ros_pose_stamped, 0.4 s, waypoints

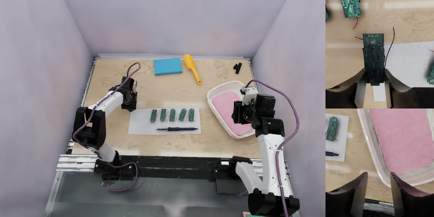R 229 -296 212, 68 13 -72, 19 -98 0, 39. L 327 251 64, 38 1 -92, -1 -100 -2, 28. Camera -163 24 977, 47 4 -88, 5 -100 -2
right_pose: {position: {x: 0.2290, y: -0.2963, z: 0.2119}, orientation: {x: -0.924, y: -0.087, z: -0.371, w: 0.036}}
right_gripper: {position: 0.0391}
left_pose: {position: {x: 0.3271, y: 0.2507, z: 0.0638}, orientation: {x: -0.981, y: 0.008, z: -0.194, w: 0.008}}
left_gripper: {position: 0.0283}

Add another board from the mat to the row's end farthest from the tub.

right_pose: {position: {x: 0.2291, y: -0.2963, z: 0.2120}, orientation: {x: -0.924, y: -0.087, z: -0.372, w: 0.036}}
right_gripper: {position: 0.0402}
left_pose: {position: {x: 0.4111, y: 0.3772, z: 0.0712}, orientation: {x: -0.976, y: -0.029, z: -0.214, w: 0.010}}
left_gripper: {position: 0.0142}
